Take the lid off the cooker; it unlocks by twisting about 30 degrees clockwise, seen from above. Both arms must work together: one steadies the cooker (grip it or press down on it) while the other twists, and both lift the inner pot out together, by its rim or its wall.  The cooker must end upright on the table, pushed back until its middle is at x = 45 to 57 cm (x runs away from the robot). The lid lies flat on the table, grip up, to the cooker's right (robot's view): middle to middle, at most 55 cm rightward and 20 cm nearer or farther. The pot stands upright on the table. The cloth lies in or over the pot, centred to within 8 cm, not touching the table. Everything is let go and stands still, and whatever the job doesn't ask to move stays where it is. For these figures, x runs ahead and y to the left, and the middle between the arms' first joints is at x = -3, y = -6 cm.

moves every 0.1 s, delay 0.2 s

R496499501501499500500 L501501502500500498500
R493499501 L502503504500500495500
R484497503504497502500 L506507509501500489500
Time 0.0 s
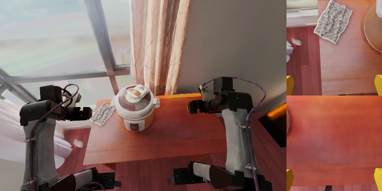C551 R575635334496589546600500508093 L414635326500588548600498503093

R475494505506495503500 L510510515501500482500
R465491507509494504500 L513513519502500477500
R459486508511493504500 L515513523503500474500
R468486506511496504500 L514508520504500478500
R469485507512497505495 L514505521505500478495
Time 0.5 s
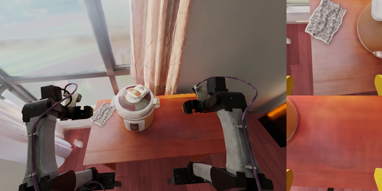C551 R564635336489587548598502518093 L416640329514588546598482504093

R467486509512497505495 L515505521506500477495
R470486508511497504500 L513505518505500479500
R467485510512496505500 L513507520504500478500
R467484511513497505500 L514505522505500476500
R471485509512497504500 L513504519505500479500
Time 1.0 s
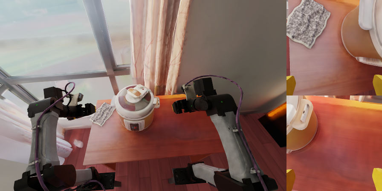C551 R550633338481582554596505527089 L420644334532582547592461505089

R468482510513496505500 L513505519505500477500
R467481511513497506500 L514504521505500476500
R471483510512497505500 L512502519505500479500
R468483511512497506494 L512503520504501477495
R466483513513496506494 L512503520505500475495
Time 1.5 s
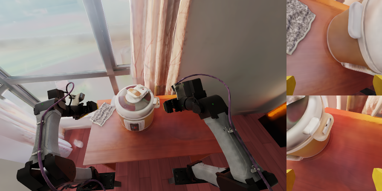C551 R536630340471575559592505538089 L424649340549572549580441506089

R469485512511497505500 L511501517505500478500
R466486514512496506500 L512503517504500477500
R463486516512496506500 L512501519505500475500
R467488515510497506500 L510500517505501478500
R464486516511496506500 L510502518504501477500
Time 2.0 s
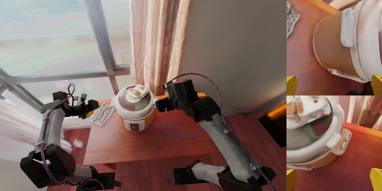C551 R524627342463567564588505546083 L428652346563558551565424506085

R462485516512496507500 L511500520505500475500
R466485514511496506500 L510499516505500478500
R463485515511495506494 L511500517505501476495
R461485516512495507494 L511498519506501475495
R465484514512496506500 L510497517506502478500
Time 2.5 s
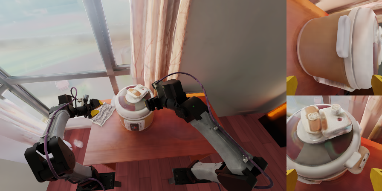C551 R510625345454560566584504555081 L431657351573543553546412508083

R466488516513495507500 L511498517505502478500
R471492518513495507500 L511495516506503479500
R473497519512494506500 L512495514506504480500
R476497515510494505500 L509493512506504484500
R479496513510494505493 L508491511506504486500
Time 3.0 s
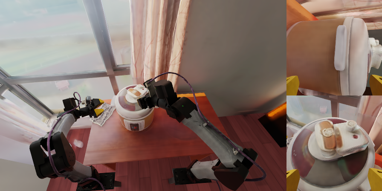C551 R500625350448552568580502560078 L434661357579524556523403508080

R482495510509494505493 L507490509507504487500
R483497509508494505500 L508493507506504488500
R484498509507495505500 L507494506505505490500
R486498509507495504500 L507492505505505491500
R488497508507496504500 L506491503506504493500
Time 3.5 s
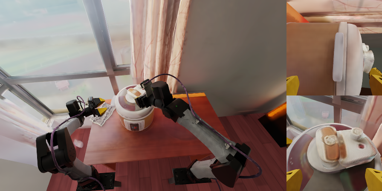C551 R496628353444547568578501563071 L435663361581511557508401507080

R489497507507496504500 L507494501505504494500
R489498507506496504500 L507496501504504494500
R490497507506496504500 L507496500504504495500
R491495506505496504500 L506497498504504497500
R492494504504497503500 L505496497503504499500
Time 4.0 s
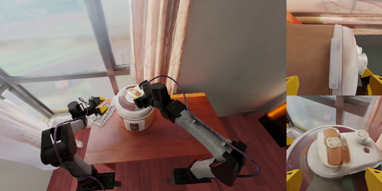C551 R493630354441544568576500565071 L436662363582502557500400505080

R494493504504498503500 L505496496503504500500
R495493504504498502500 L504498497502503500500
R495493504504498502500 L504499497502503500500
R496495503503498502500 L504500497502503500500
R497497502 L503502498
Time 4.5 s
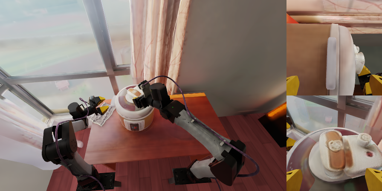C551 R492629355440542568574499567071 L437660363583500556498400502080

R499498501 L501503499
L500503499
R501502501
R502503501
R502502500
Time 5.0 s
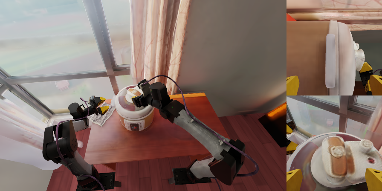C551 R491628355438539568573499568071 L438661362584499554498400501080

R502501500
R501500500
hold
R498502504 L503500504499500500495
R494504508 L506501506499502500495
R485509518500502500500 L515501512500505500500
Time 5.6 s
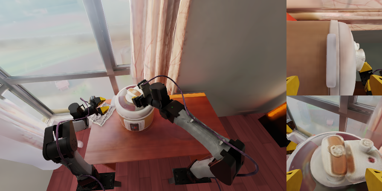C551 R491628355438540568573499568071 L438661362584499554498400501078

R477509526 L521501518500507500500
R480500522502503502500 L516497517501506501500
R481495519504502503500 L515493516502504501500
R484498515504503504500 L514492515501503501500
R485503514503503503500 L514495516501502501494
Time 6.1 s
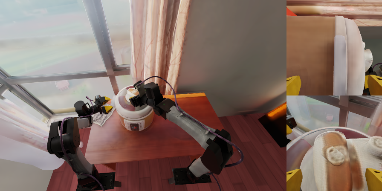C551 R485637363439544567573499568071 L445663365588500547498400502076

R488507511502503502500 L515496515500502500494
R492507506 L507497512
R495507502 L501496510
R496507500497502500500 L498494509
R497507499497502500500 L497493509
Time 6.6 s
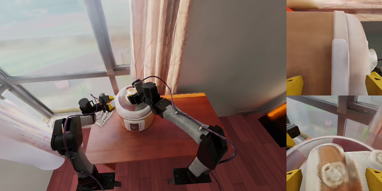C551 R483637367439538570574498567071 L450664367591500542498400503071

R497508499497502499460 L497493509500497500460
R496508499497502499460 L497493509501497500460
R500508502497503499460 L498494508500498500460
R501508502497503499460 L498497506499498500469
R502508503497503499460 L499500504498498500478
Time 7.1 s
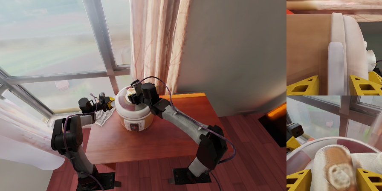C551 R481637366438537569573498568048 L450662369590499543499400501022

R501508502497503499460 L499500503498499500486
R501508502497503499490 L499500503498499500486
R501508502497503499490 L499500503498498499486
R507507504497507499490 L499500503498498499490
R513507506497510499490 L499500503
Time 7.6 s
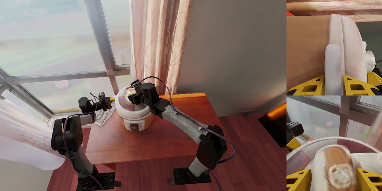C551 R481637366438537569573498568048 L450662369590499543499400500016

R513507506497517499490 L499500503
R512507504497522499490 L499500503
R512507503497526499490 L499500503
R514507504497528499490 L499500503
R515507504496529499490 L499500503
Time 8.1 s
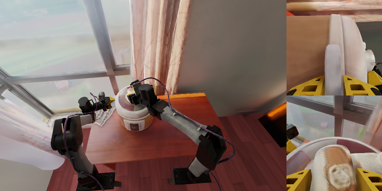C551 R481637367447537577582498557048 L450662369590499543499400500016

R515507503496529499490 L499500503
R515507503497529499490 L499500502
R515507502497529499490 L499500502
R510502500498522499490 L499500502
R505498499499515500490 L499500502
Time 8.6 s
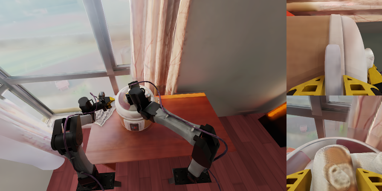C551 R481637368473537589595498530048 L450662369590499543499400500016

R505485499504509501490 L499500502
R505473499509505502490 L499500502
R505458499512503502490 L499500502
R504447499514503503490 L499500502
R504437500515502503490 L499500502
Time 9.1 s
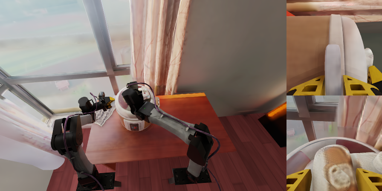C551 R482637368483537591598498519048 L450662369590499543499400500016

R504436500516501503490
R505429500513501503490
R505425499511500503490
R505426499511500504490
R507429498513500506490
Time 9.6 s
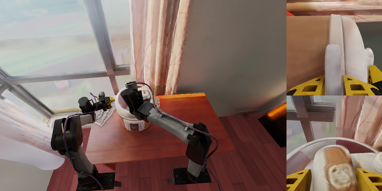C551 R481636369486538591598495518048 L450662369590499543499400500016

R508426497513500507490
R508427497513500508490
R508427497513500508490
R508429496514500509490
R508429496515500509490
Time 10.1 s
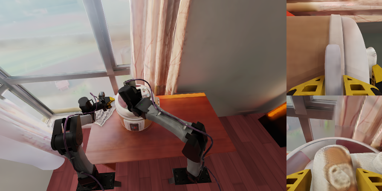C551 R481635369487541590598492518048 L450662369590499543499400500016

R508429496515500510490
R508426496513500509490
R508426496513500509490
R509427497512500509490
R508433497511501510490
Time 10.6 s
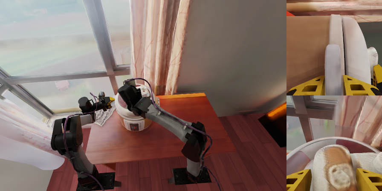C551 R480632369487542590598491519048 L450662369590499543499400500016

R507436498510501510490
R505438499510501511490
R503441501510501512490
R503448501510501512490
R502453501510501512490
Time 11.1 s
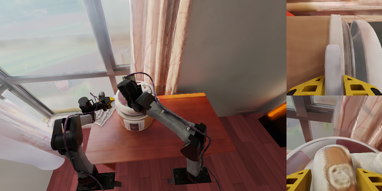C551 R482625368487543589598489519048 L450662369590499543499400500016

R502455501510501512490
R501454502510501513490
R501451502511501514490
R500449502512501515490
R500452502512501514490
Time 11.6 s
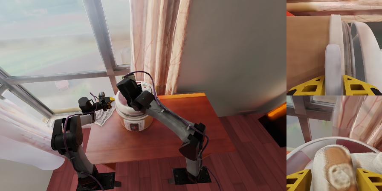C551 R482625367488545589597487519048 L450662369590499543499400500016

R500458501511501513490
R500464502510501511490
R501468501509501510490
R502470501508501509490
R502472500507501508490
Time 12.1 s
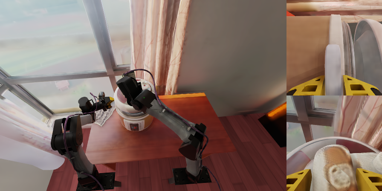C551 R481621368486541590598491519048 L450662369590499543499400500016

R503476499506500507490
R502482499504500505490
R500489500503500503490
R497498501
R495505502
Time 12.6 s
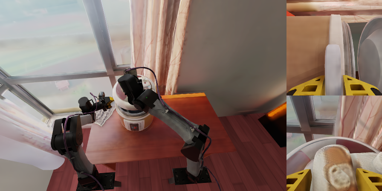C551 R483612367485534593598497517048 L450662369590499543499400500016

R495507502
R495507502
R495507502
R495507502
R495507502
R495506502
R495506502
R495506502
R503506503499498500490
R511506503499497500490
R525506502498495500490
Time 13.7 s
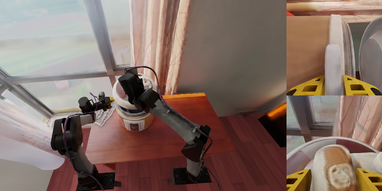C551 R483612368485533593598497517048 L450662369590499543499400500016

R541499500499494501490
R552485500502495503490
R557471499505495505490
R552466499507494507490
R546470498506492507490
